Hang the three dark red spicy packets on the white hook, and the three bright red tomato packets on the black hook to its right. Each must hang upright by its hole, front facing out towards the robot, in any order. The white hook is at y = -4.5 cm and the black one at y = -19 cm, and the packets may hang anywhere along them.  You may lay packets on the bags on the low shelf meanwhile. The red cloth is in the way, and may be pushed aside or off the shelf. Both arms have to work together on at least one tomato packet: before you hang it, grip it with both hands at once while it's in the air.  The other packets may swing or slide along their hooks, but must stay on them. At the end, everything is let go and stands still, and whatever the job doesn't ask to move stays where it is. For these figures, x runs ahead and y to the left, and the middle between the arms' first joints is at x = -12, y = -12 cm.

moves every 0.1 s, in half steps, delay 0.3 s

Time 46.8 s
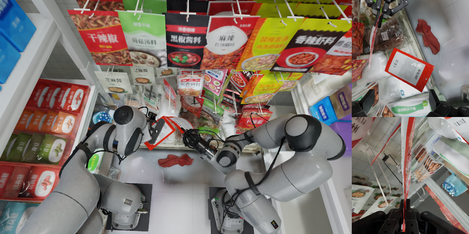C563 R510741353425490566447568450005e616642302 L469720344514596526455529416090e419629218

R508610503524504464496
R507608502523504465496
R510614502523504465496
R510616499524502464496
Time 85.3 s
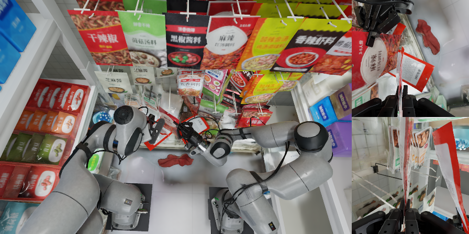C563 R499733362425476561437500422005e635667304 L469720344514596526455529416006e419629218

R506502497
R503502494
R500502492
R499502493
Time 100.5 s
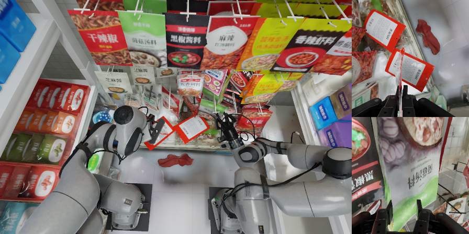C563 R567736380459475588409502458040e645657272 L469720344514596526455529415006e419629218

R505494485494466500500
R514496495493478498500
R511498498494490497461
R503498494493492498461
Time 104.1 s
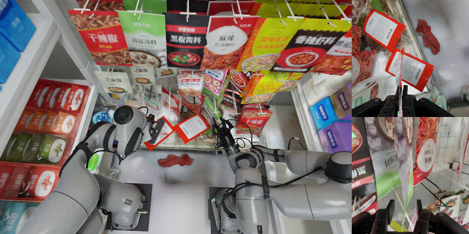C563 R562735371464476590407501463041e646657268 L469720344514596526455529415006e419629218

hold
R510498472500490503500
R522498444500480503500
R527496434500476500500
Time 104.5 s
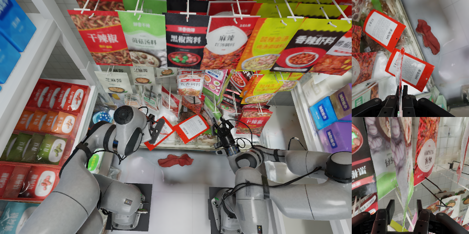C563 R562736371464476590407501463041e646656267 L469720344514596526455529415006e419629218

R540498419499472499500
R542496407499468496500e448414447
R532496413497468494500
R521498437496478493500
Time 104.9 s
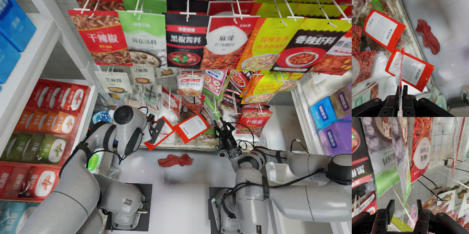C563 R564736366459474587410498457041e645655264 L469720344514596526455529415006e419629218

R506498459495484494500
R464496476496490496500
R431494482497494497500
R434496485497494497500
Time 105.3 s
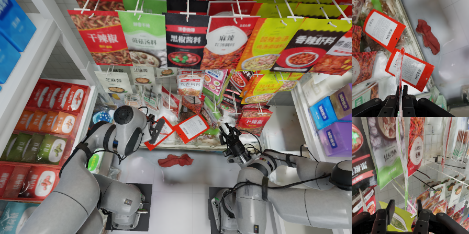C563 R570736357450474583414499448041e642649258 L469720344514596526455529415006e419629218

R428498493499498496500
R432502500
R432504503
R445506502
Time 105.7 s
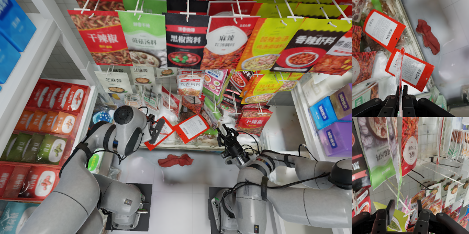C563 R565735355449474582415498447041e641648259 L469720344514596526455529415006e419629218

R450506502499500496500
R459508503
R460506501
R462506500
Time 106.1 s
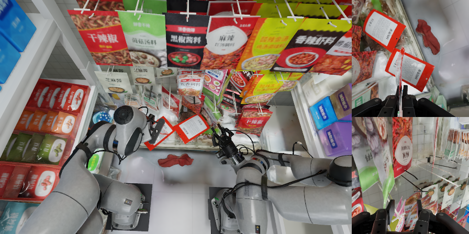C563 R557734355449474582415498447041e642650262 L469720344514596526455529416006e419629218

R462506500
R463506499499498496500
R463504499
R465504500
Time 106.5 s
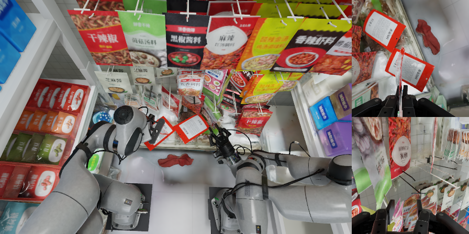C563 R554735356451474583414498449041e644653264 L469720344514596526455529416006e419629218

R472504499
R476504498499498493500
R480504496499498493500
R483504497499498493500
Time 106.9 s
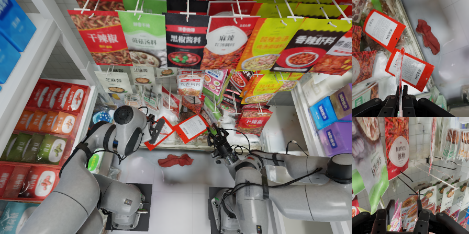C563 R551735356451474583414498449041e645655265 L469720344514596526455529416006e419629218

R483504497499498496500
R483504497
R485504498
R489502497
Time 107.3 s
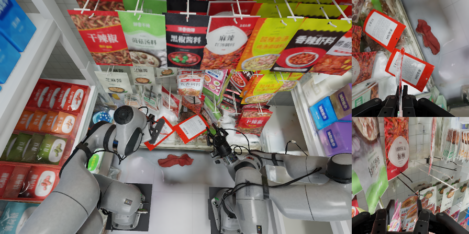C563 R550735356452474584414498450041e646656266 L469720344514596526455529415006e419629218

R494502500
hold
hold
hold
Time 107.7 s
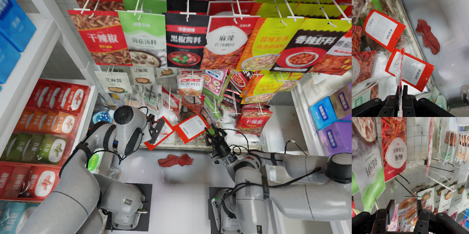C563 R548735356450475583414499449041e646656266 L469720344514596526455529415006e419629218

hold
hold
hold
hold
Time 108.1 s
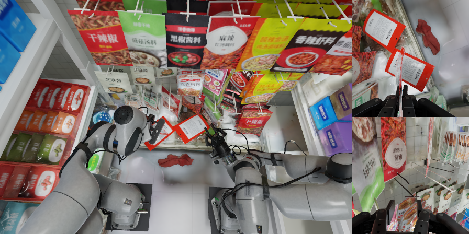C563 R548735356450476583414500449041e646656266 L469720344514596526455529415006e419629218

hold
hold
R495492530493510495500
R488484558486522491500
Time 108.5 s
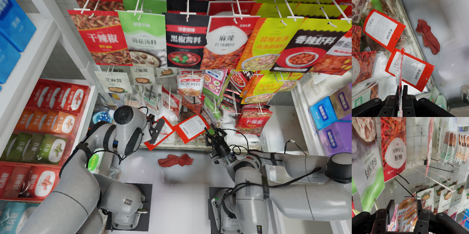C563 R548735356450476583414500449041e646656266 L469720344514596526455529415006e419629218

R481480550489518491500
R471474551489518491500
R475478559486524491500
R483482549488522492500e508516512
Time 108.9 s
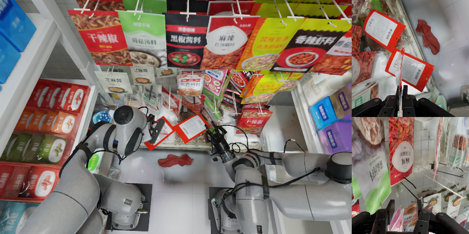C563 R548735362457481588410499456041e645656268 L469720344514596526455529415006e419629218

R480484554493524495495e521554535
R486492562499528499495
R495496556500528500495
R496502558508528503500
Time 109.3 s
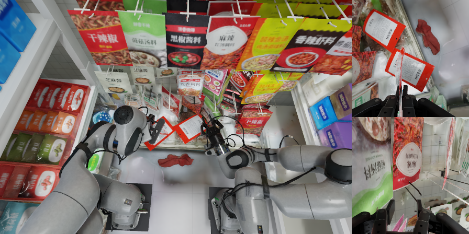C563 R545732371466489593406501466041e644655272 L469720344514596526455529415006e419629218

R502512555514528506500
R509522551514528506500e513624578
R507522537511520506500e509606557
R504516531511516506500
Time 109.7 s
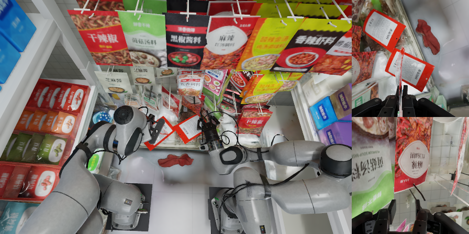C563 R543731378478489597403503478036e646664280 L469720344514596526455529415006e419629218

R512506524514516506500
R516502520515516505500
R513500517517514503500
R509500516517512503500
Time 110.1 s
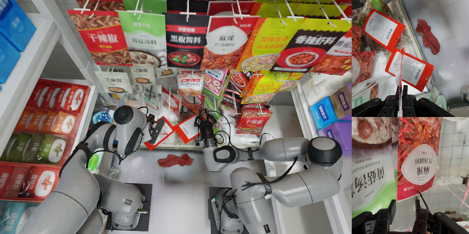C563 R542735383488486598401502488036e647677290 L469720344514596526455529415006e419629218

R506500516517512503500
R507498513515510502500
R505494509513506502500
R506492503511504500500
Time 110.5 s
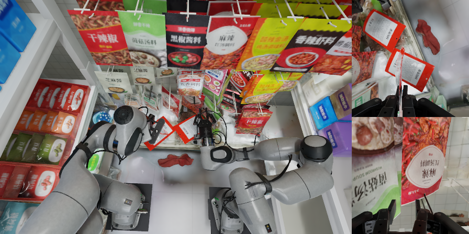C563 R543737386494482598400501494036e646686294 L469720344514596526455529415006e419629218

R509488497510502502500e503518497
R512486495510502502500
R512486495510502502500
R512486495508502500500
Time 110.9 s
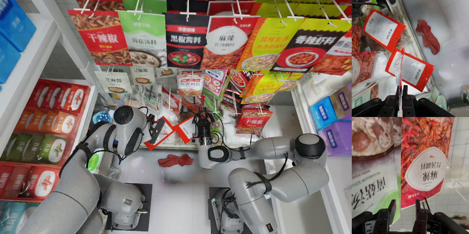C563 R543738388497480598400500497036e645690298 L469720344514596526455529415006e419629218

R510490496507502502500
R509492497
R506496497
R504498499
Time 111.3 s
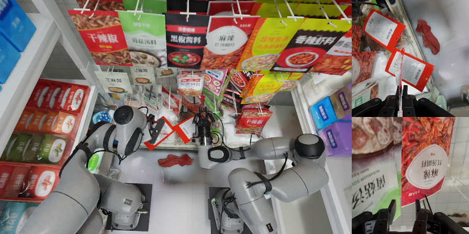C563 R543737388497477597400500497036e645691297 L469720344514596526455529415006e419629218

R504498499
hold
hold
hold
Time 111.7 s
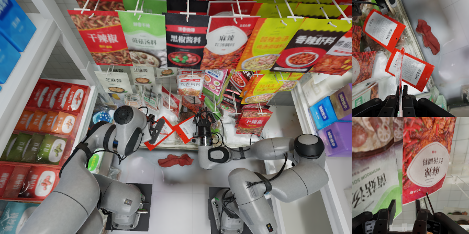C563 R544737388498476597400500498036e645691297 L469720344514596526455529415006e419629218

hold
hold
hold
hold
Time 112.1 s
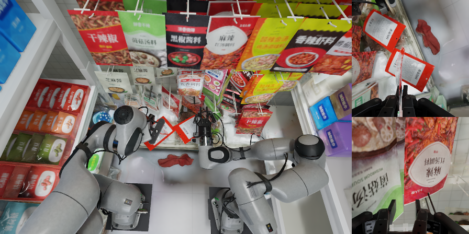C563 R545737388499476597400500498036e645692297 L469720344514596526455529415006e419629218

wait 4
R506502524
R512502549
R512502568
R510504581
R505506588
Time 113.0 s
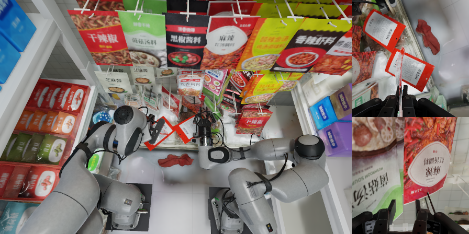C563 R544737388498476597400500498036e645692297 L469720344514596526455529415006e419629218

R501506586
R497508568
R495508551
R476510527497490503500
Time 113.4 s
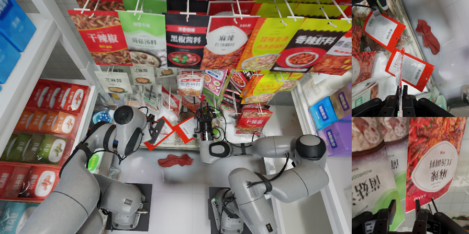C563 R546736396497475597400501497036e645691297 L469720344514596526455529415006e419629218

R460510513496480504500
R446508504497470503500
R439502496499464501500
R450498505501460499500
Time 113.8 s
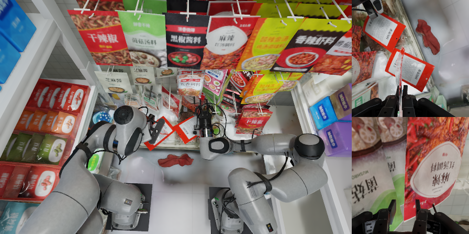C563 R545736400495475597400501495036e644691298 L469720344514596526455529415006e419629218

R463496513503456497500
R477494522503456497500
R483492526503456497500
R491490522502468496500
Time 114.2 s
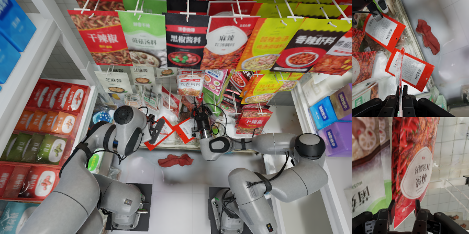C563 R537738399481477595402498480036e644690298 L469720344514596526455529415006e419629218

R492488518502478496500
R491488511502488496500
R491488508501492499500
R491488508501494499465
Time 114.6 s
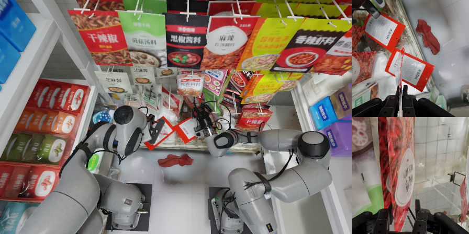C563 R535739401465476591407499463036e644682298 L469720344514596526455529415006e419629218

R491488508501494499465
R491488508501494499468
R491490508501494499485
R494490508501496499494
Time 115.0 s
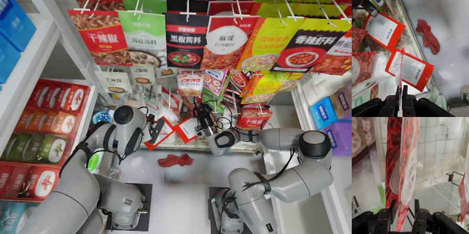C563 R535739401463476590408499462025e643680298 L469720344514596526455529415006e419629218

R494490508
R493488498
R492486488
R493484469503484500497
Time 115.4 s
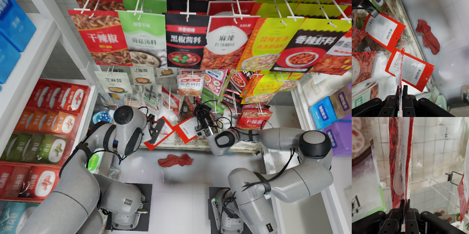C563 R535738401462476590408499461004e643679298 L469720344514596526455529415006e419629218

R496484449501472501497
R500484429501458501497
R503486415501450499497
R501490404502446496496
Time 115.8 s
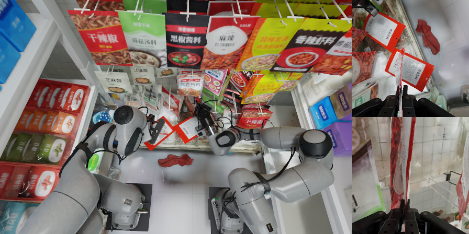C563 R535738400459476588409499458004e642676298 L469720344514596526455529415006e419629218

R500494400500446494496
R496494425500462497496
R491494449500478500496
R487490457501490501496
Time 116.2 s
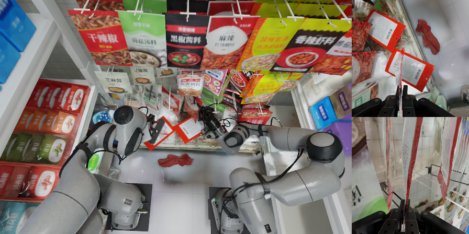C563 R536737392439475575422499437005e643668292 L469720344514596526455529415006e419629218

R486486453503494503497
R487482441503494503497
R487476433503494503497
R487474427503494503497
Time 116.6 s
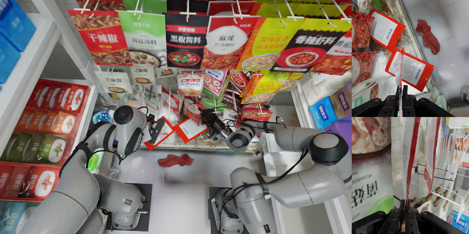C563 R537737386430478568431500428004e641661288 L469720344514596526455529416006e419629218

R487472427503494503496
R491474410504494502496
R491480394504494502496
R498480407
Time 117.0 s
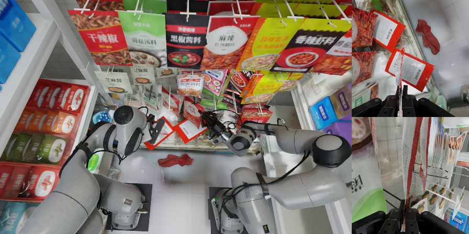C563 R537736381429478567432499427005e642658286 L469720344514596526455529415006e419629218

R510480408505502506496
R516478409507504507496
R519478403507504507496
R518476429507506507496
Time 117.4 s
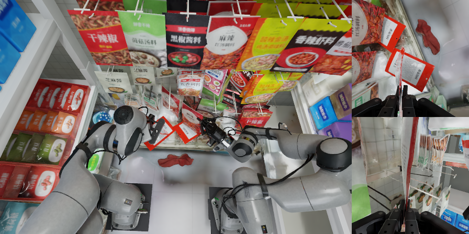C563 R534736368425480563436500423004e641654280 L469720344514596526455529416006e419629218

R507474428507504507496
R494474423510502507496
R486474423510500507496
R461474446510498507496
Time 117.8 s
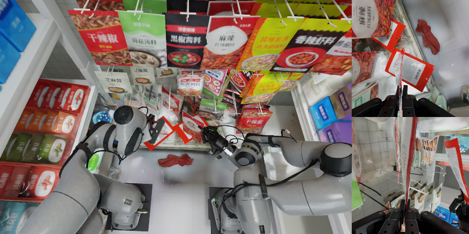C563 R535737355424481562437499422005e641651275 L469720344514596526455529416006e419629218

R439470472510496507496
R438470489511496506496
R422472507511492506496
R409476522510492507496
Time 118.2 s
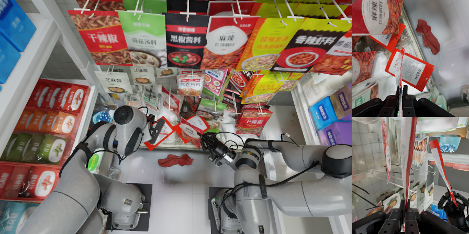C563 R532737346421481559441497420005e640649273 L469720344514596526455529416006e419629218

R420478528510496507496
R415480541510500507497
R415480552508504509497
R433480548507506510497
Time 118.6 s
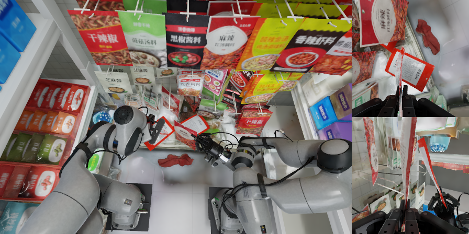C563 R523736343417481552447499415004e639650279 L469720344514596526455529416006e419629218

R438480557507512510497
R448482562507518510497
R454482565505522509497
R464482552505520509497
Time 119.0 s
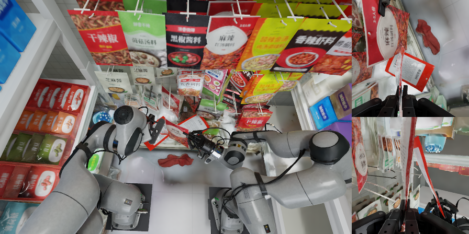C563 R512736347415480548451500413004e638655289 L469720344514596526455529416006e419629218

R468482548505518509497
R474482546504518507497
R479484544504518507497
R479484542504518507497
